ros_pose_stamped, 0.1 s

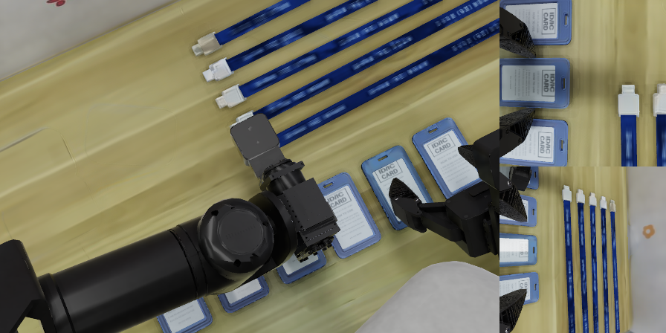R 265 -242 131, 64 0 -77, -1 -100 -1, 87. L 267 -56 11, 0 0 -100, 1 -100 0, 68. Camera 192 41 1020, 18 -9 -98, -44 -90 0
right_pose: {position: {x: 0.2651, y: -0.2422, z: 0.1309}, orientation: {x: -0.940, y: 0.004, z: -0.342, w: 0.002}}
right_gripper: {position: 0.0871}
left_pose: {position: {x: 0.2667, y: -0.0561, z: 0.0111}, orientation: {x: 1.000, y: 0.003, z: -0.002, w: 0.002}}
left_gripper: {position: 0.0684}

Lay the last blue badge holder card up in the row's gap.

right_pose: {position: {x: 0.2652, y: -0.2422, z: 0.1310}, orientation: {x: -0.940, y: 0.005, z: -0.342, w: 0.002}}
right_gripper: {position: 0.0884}
left_pose: {position: {x: 0.2656, y: -0.0553, z: 0.0069}, orientation: {x: 1.000, y: 0.002, z: -0.003, w: 0.001}}
left_gripper: {position: 0.0818}
